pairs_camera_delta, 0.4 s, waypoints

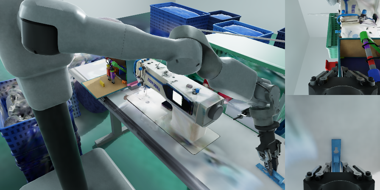R 480 282 788, 24 96 15, 87 -28 41, 25. L -185 -280 1207, 99 8 -11, 0 82 58, 11. Camera 711, 0 -82 -58

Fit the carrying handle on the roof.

R: position x=+0 y=+0 z=+0 rotation rx=-0.3 ry=+0.6 rz=+0.1 grip=-16 | L: position x=+0 y=+0 z=+0 rotation rx=+0.0 ry=+0.0 rz=+0.1 grip=-1
